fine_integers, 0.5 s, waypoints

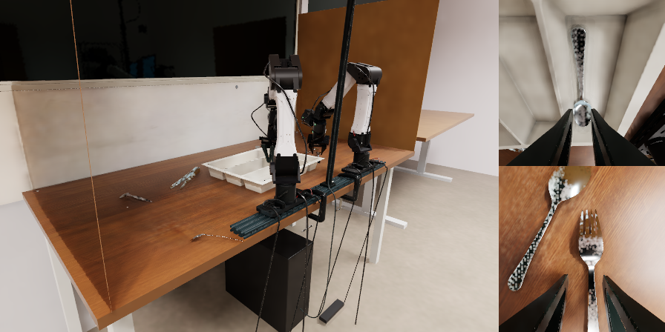R 272 -336 27, 24 -35 -90, -86 -51 -3, 40. L 214 78 85, -3 18 -98, -100 -6 2, 22. Camera -530 913 428, 69 -66 -31, -69 -72 0
27247,-33634,2655,25036,-14453,5793,3978,21415,7753,8472,-22009,20778,2254,2155

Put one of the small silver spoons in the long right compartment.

26347,-33416,1378,25223,-14148,5402,4052,21589,7026,11603,-22128,20857,1488,2202
